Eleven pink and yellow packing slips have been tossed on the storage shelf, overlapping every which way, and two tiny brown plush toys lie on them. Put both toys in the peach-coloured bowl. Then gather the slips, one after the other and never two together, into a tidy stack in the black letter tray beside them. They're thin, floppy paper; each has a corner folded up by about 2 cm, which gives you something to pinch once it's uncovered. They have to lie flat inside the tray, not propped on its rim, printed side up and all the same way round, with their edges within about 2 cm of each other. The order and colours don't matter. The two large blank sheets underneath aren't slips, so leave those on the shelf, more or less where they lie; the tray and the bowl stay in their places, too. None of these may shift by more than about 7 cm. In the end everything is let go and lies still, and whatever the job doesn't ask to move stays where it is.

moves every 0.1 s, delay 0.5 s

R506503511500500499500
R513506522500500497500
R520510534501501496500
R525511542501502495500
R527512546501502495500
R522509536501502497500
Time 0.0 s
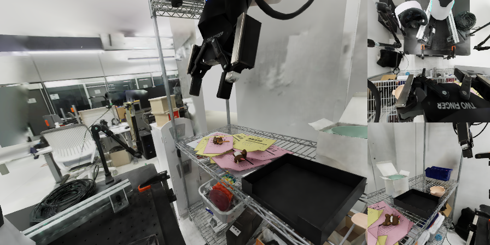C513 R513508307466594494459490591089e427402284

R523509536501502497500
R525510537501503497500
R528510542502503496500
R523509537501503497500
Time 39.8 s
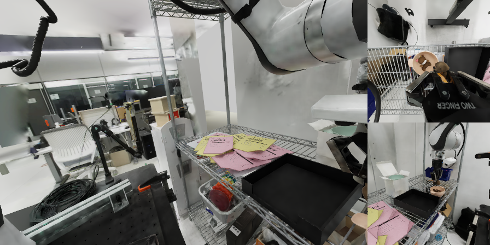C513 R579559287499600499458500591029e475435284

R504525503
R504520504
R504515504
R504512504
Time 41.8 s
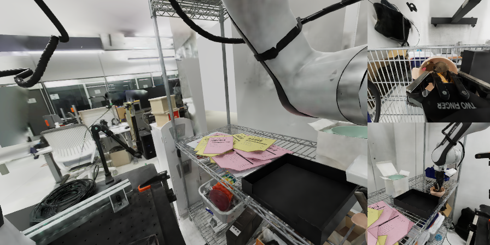C513 R581578280499600499457501590029e483447281

hold
hold
hold
hold
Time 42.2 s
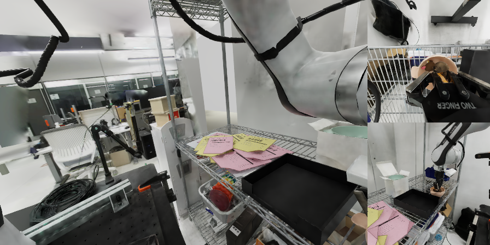C513 R582578280499600500457500590029e483447281

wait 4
R499499500500500500521
R499498500500500500521
R499498500500500500521
R499498500500500500514
R499498500500500500506
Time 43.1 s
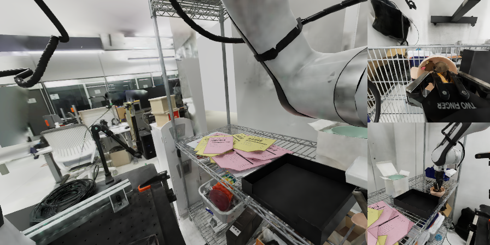C513 R581579280499600500457500590029e483447281

R499498500
R499498500
R499498500
R500483500
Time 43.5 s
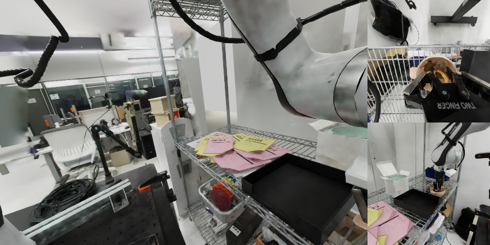C513 R581579280499600500457500590050e483447281

R500467500
R497450507502500501500
R493439513503500503500
R486450527504500504506
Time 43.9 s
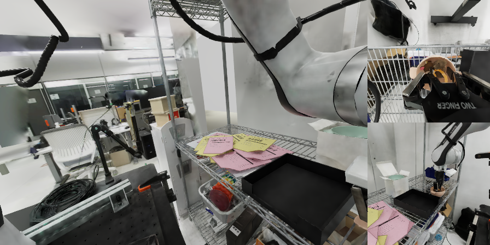C513 R581578280500600500457500590050e482446281

R482466537504500504506
R480483544503500504500
R483496534502501504500
R484500534502502504500
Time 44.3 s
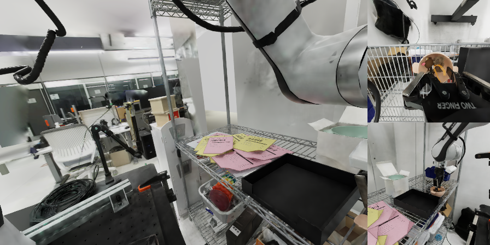C513 R583565282501600502457499590050e479440282

R485500535502502504500
R485498539502503504500
R488496531501503503500
R487496533501503503500
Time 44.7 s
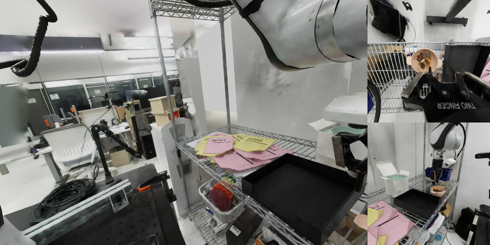C513 R579558293499600505455495589056e475435283

R486496535502503503500
R485497540503503503500
R488497531502502503500
R489498532501502503500
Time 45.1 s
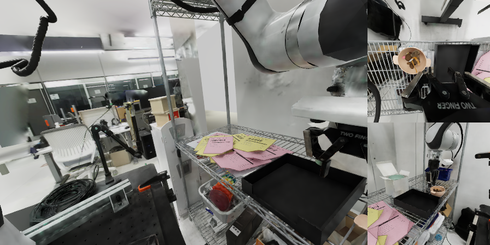C513 R575559305497600508455492589056e474433287

R489498534502503503500
R487498540502503503500
R490498531501503502500
R489499533501503502500
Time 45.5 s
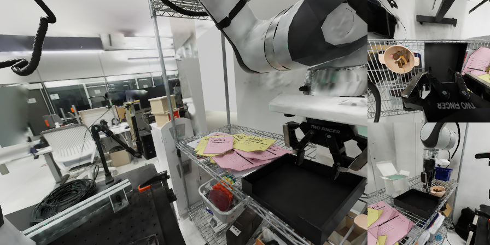C513 R571558317495599511455488589056e473432290

R490499535502503502500
R489499540502503502500
R492499531502503502500
R492500533502503502500
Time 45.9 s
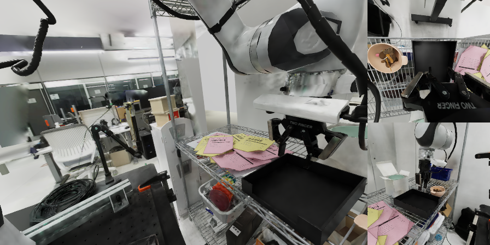C513 R568558327494599513456486588056e472432292

R492501535502503502500
R491501540502503502500
R494502532501503502500
R495503535502503502500
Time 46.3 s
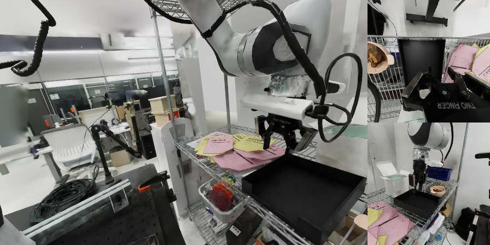C513 R564558338493599516456483588056e471432296

R496504537502503502500
R496505542503503502500
R499506534502503501500
R501507537502503501500
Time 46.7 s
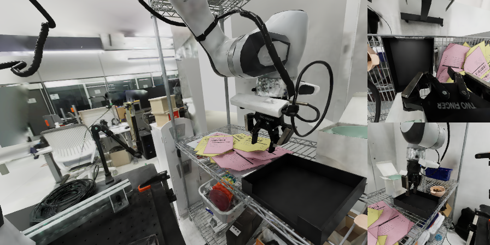C513 R560557349491598518456480588056e471432298

R501508540502503501500
R501509546503503501500
R504509538502503501500
R503510539502503501500
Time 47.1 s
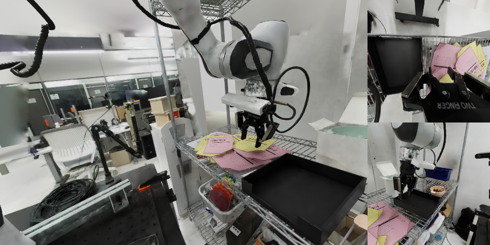C513 R555557360489597520456477587056e470432302

R503511541501503501500
R502512546501504501500
R504512538501503500500
R504521536500503500500
